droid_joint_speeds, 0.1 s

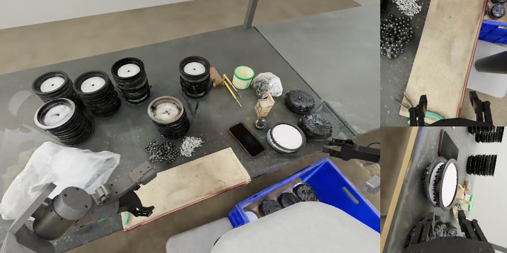R joints 63 119 -101 -89 -47 -53 -42, 269 -485 103, 68 57 -45, 34 29 89, 40. L joints -117 87 109 -135 -59 61 -44, 291 183 121, 17 -42 -89, -93 -37 0, 72. Camera 129 86 714, 52 -17 -84, -31 -95 0

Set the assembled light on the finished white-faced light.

[-0.01, 0.00, 0.02, -0.01, 0.01, 0.00, 0.00, 0.45, 0.00, 0.00, 0.00, 0.00, 0.00, 0.00, 0.00, 0.00]
